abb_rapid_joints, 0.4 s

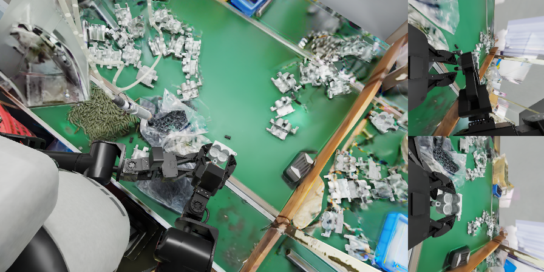R joints 34 -12 8 -142 -11 46 -6, 365 -157 148, 80 16 -58, 17 -98 -4, 66. L joints 9 20 -53 -110 19 13 13, 302 -150 124, 65 -68 -33, -65 -73 22, 21. Camera 245 -175 915, 16 12 -98, 61 -80 0
T_ROB_R: MoveAbsJ [34.1,-11.8,7.9,-142.3,-10.8,46.1,-5.9], vmax, fine, tool0;
T_ROB_R: g_MoveTo 66.2;
T_ROB_L: MoveAbsJ [8.5,20.4,-52.8,-109.8,18.6,12.9,13.5], vmax, fine, tool0;
T_ROB_L: g_MoveTo 20.9;

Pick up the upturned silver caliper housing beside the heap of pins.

T_ROB_R: MoveAbsJ [19.7,-19.4,6.9,-143.8,-15.8,66.5,-3.1], vmax, fine, tool0;
T_ROB_R: g_MoveTo 24.5;
T_ROB_L: MoveAbsJ [19.7,31.4,-49.1,-121.9,22.0,11.0,19.2], vmax, fine, tool0;
T_ROB_L: g_MoveTo 21.6;
